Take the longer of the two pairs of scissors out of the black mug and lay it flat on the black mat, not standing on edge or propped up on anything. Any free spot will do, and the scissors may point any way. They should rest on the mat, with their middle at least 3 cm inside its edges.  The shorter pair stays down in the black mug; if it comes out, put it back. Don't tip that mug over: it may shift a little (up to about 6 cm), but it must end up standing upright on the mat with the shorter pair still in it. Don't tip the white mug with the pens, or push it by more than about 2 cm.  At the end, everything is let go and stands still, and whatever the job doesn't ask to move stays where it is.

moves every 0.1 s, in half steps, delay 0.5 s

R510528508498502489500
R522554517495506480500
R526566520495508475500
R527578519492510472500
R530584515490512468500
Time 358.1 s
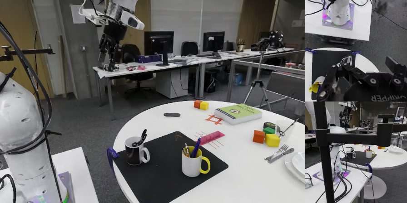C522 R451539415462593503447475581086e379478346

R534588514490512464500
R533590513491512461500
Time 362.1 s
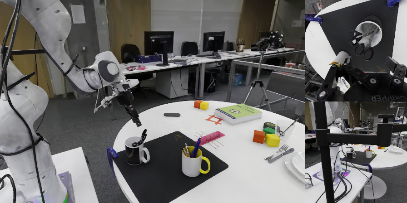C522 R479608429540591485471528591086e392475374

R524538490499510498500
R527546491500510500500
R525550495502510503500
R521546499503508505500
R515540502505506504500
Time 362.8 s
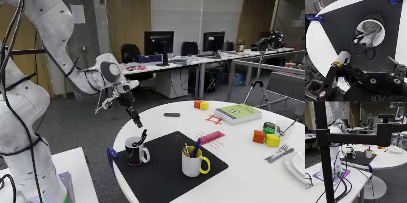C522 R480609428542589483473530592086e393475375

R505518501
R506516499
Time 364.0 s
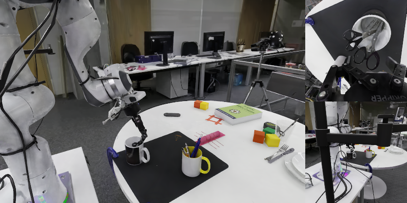C522 R486622427539591485477525594086e417476375

R501500495
hold
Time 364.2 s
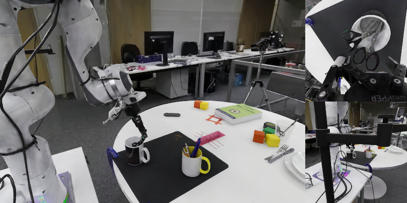C522 R486622428538591485477525594086e418476375

hold
hold
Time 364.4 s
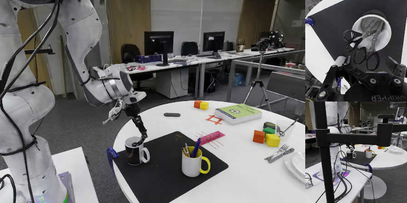C522 R486622427539591484477526594086e418477375

hold
hold
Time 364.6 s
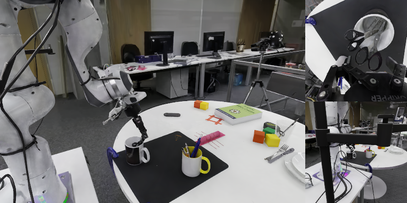C522 R486622426539590483478527594086e418477375

hold
hold
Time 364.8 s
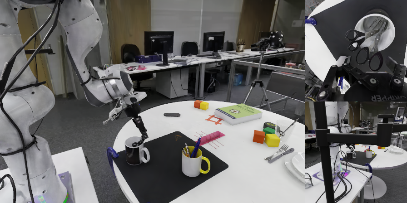C522 R487622426539590482478528594086e418477375

hold
R500500500500500500460
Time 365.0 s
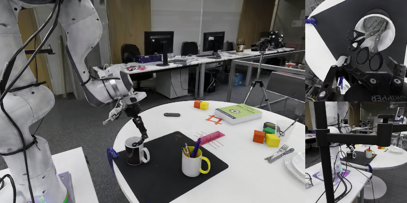C522 R486622426539590482478528593086e418477375

R500500500500500500460
R500500500500500500460
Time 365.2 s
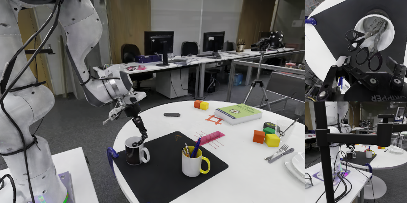C522 R486622426539590482478528593086e418477375

R500500500500500500460
R500500500500500500460
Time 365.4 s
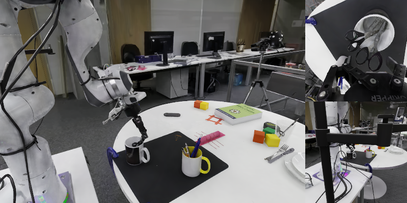C522 R486622426539590482478528593086e418477375

R500500500500500500460
R500500500500500500460
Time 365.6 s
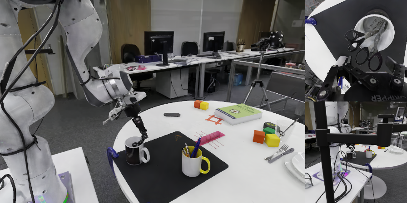C522 R486622426539590482478528593079e418477375

hold
hold
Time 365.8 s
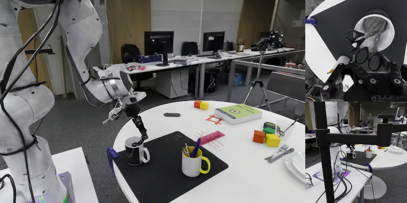C522 R486622426539590482478528593065e418477375

hold
hold
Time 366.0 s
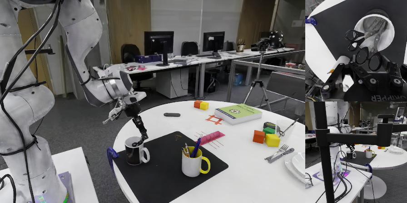C522 R486622426539590482478528593065e418477375

R503472498
R506446499
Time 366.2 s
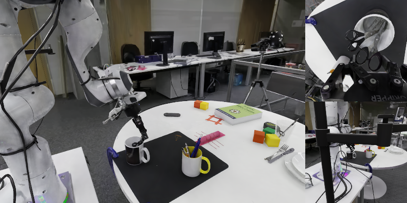C522 R486622426539590482478528593065e418477375

R512406497
R517372497500496496490
R519350493499494491490
R515340486498494489490
R508340481498494492490
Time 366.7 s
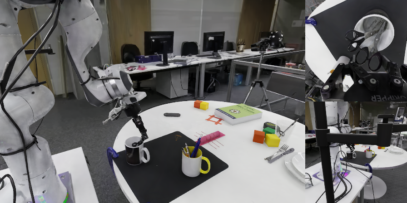C522 R486621426538591482479528594065e417476375

R502344480499494494490
R500388484500494496490
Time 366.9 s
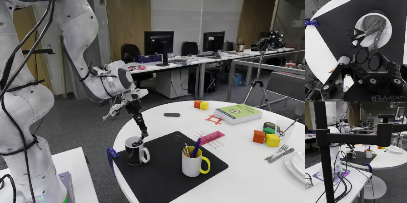C522 R487619426535592481480527594065e414476375

R497432488
R494472490
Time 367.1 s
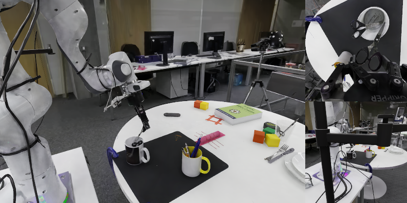C522 R489607428536592482479526594065e401475375

R494494490
R494500490
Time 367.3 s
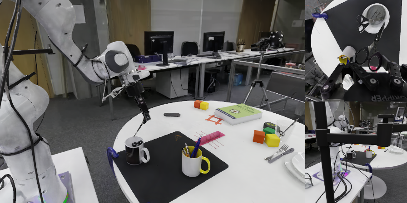C522 R490596427538591482480527594065e391475373

R497498490
R498496492
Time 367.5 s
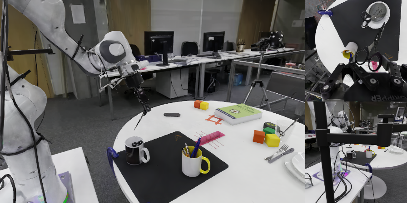C522 R490588427539590482479528594065e385476370

R500496496
R499496498
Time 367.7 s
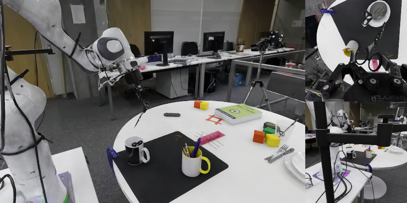C522 R490585426541590482479528594065e382476369

hold
hold
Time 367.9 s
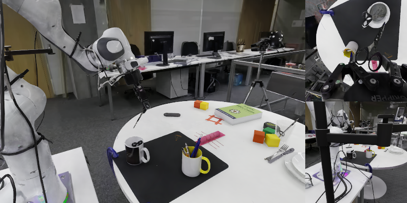C522 R490585426539590482478528594065e382476369

hold
hold
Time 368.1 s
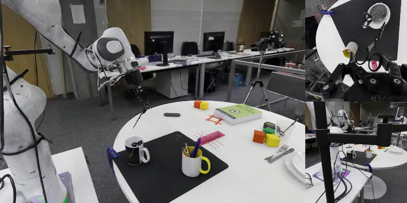C522 R490585426539591483478527593065e381476369

hold
R525504518500500512490
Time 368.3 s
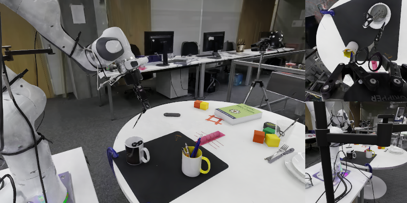C522 R490585425539590483477528593065e381476369

R548506534500500523490
R556506539499502526490
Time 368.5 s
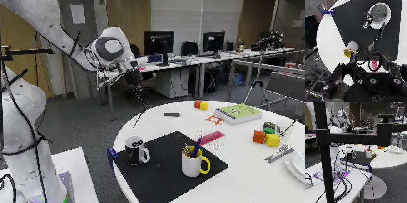C522 R490584425539590483478528593065e380476369

R576518550501502532490
R587530555500502539490
R591536558501502541490
R593552558501502544490
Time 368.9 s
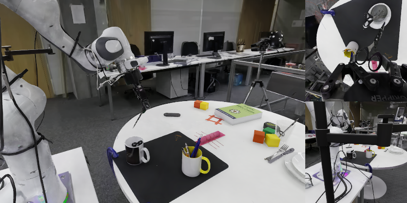C522 R490584425539590483477528593065e380476369

R594564556501502544490
R591572550499502540490
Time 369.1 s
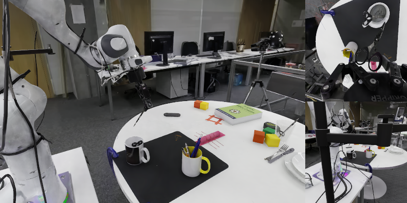C522 R493584427534592482476528593065e387475370

R585584545499500540490
R579594539498500539490
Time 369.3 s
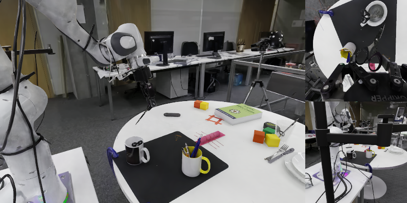C522 R495584430529594481474526593065e393474372

R571596532499500538490
R563602527497502537490
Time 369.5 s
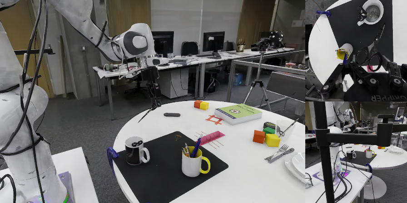C522 R501587434517597481471523593065e408475374

R556608523497502537490
R548606522496502535490
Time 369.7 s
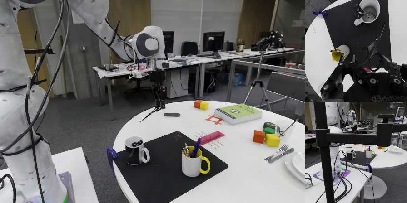C522 R504590437509598482470520593065e418476375

R542612519496500535490
R537616515495500538490
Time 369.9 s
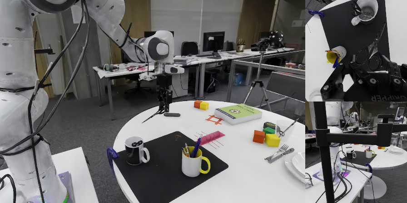C522 R509597440497598482467516593065e432481376

R533614513496502535490
R531616512497502537490
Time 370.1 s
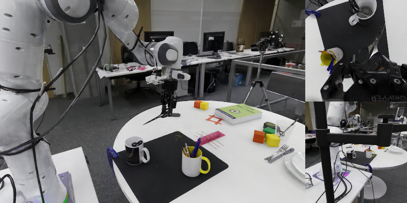C522 R512603441488598482466513593065e442487378

R528620511497504537490
R524616509497504537490
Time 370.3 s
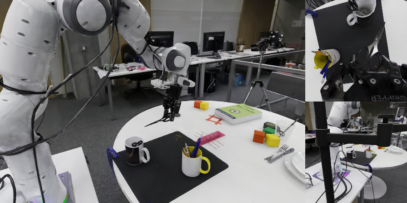C522 R513607442481597482465510593065e448491379

R523612507496504528490
R522604505496504516490
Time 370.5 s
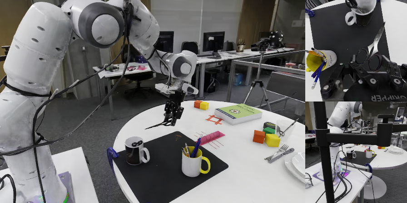C522 R515616443471594481463507593065e457500381

R520590502495504510490
R516574500494502506490
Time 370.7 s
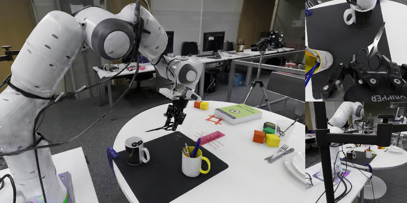C522 R515623444462591481462504593065e463508383

R514558496494502501490
R513552495494502501490
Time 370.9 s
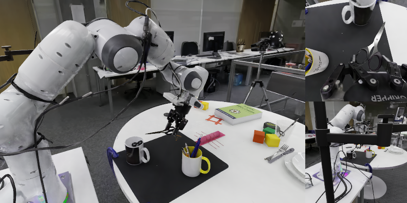C522 R516629444454587481462500593065e468516385

R513548490493502500490
R512548488493502500490
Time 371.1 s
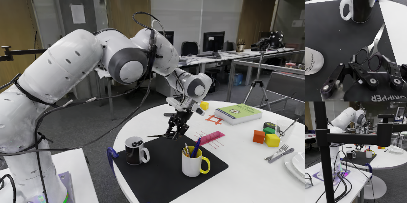C522 R517636445450585481462498593065e471523387

R511548487493502500490
R511550487493502500490
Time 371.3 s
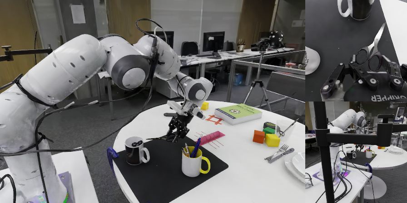C522 R517639446449584482463497593065e472527388

R511550487492502498490
R512546488493502497490
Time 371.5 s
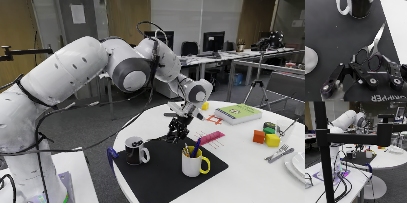C522 R517641446448584482463497593065e473528388

R512540488493502497490
R512536488493502497490
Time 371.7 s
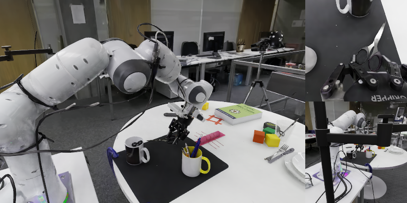C522 R517642446448584482463497593065e473529389

R513534487493502497490
R513534487493502497490
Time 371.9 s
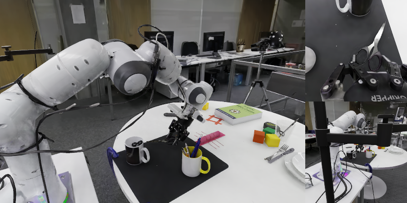C522 R517643446448583482463497593065e473530389

R513534487493502497490
R510530489493502497490
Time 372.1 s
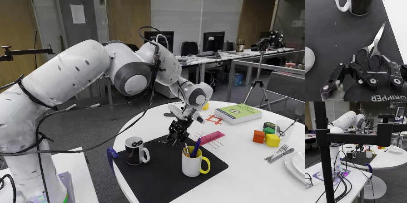C522 R517645446447583482463497593065e473531389

R506522494
R506512499
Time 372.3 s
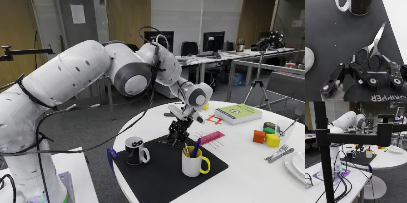C522 R517645446447583482463497593065e473532389

R505504501
R506498499
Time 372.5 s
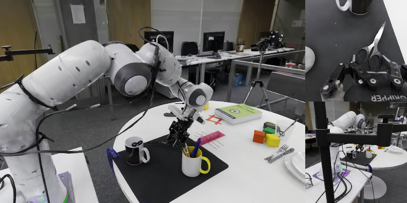C522 R517646446448583481463498593065e473532390

R503496498
hold
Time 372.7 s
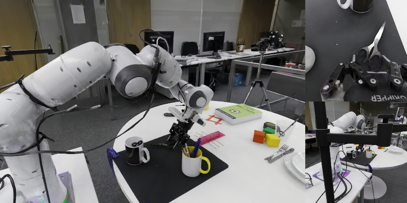C522 R518648445447583480463499593065e474534390

hold
R497498499
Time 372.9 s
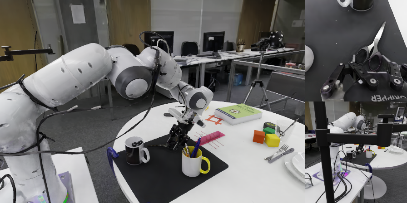C522 R518650445447583480463499593065e474535391

R497498499
R497498499
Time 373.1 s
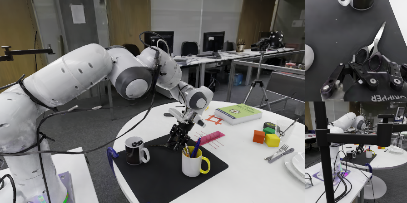C522 R518650445448583480463500593065e474535391

R497498499
R497498499
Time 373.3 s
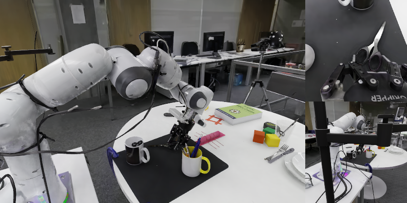C522 R519650445448583480463500593065e474535391

R497498499
R497498499500498500522
R497498499501498502522
R497498499501498502522
R496498498501500502516
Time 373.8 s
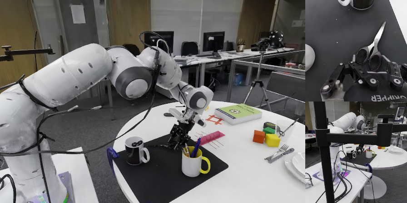C522 R519650445448583480464501593065e474535391

R496498498501500502508
R496498498
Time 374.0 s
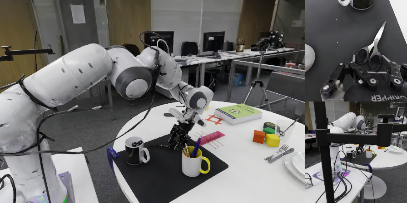C522 R519650445449583479464501593065e474535391

R496498498
hold
